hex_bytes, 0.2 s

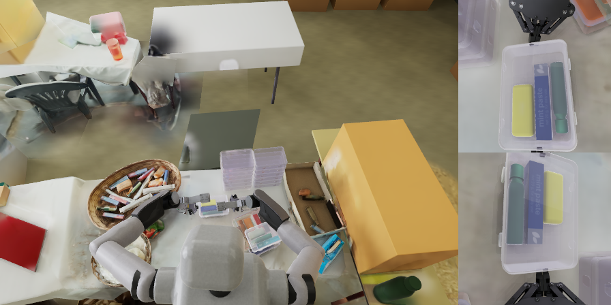R -9 1386 605, -44 84 32, -12 -41 90, 0. L -185 1385 584, 37 90 25, 14 21 -97, 0. Camera 1419, -1 83 56, 100 1 0

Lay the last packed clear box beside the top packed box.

8018077FA7F47EF7F7FFF8097FD7F47F17FC7F7FFF
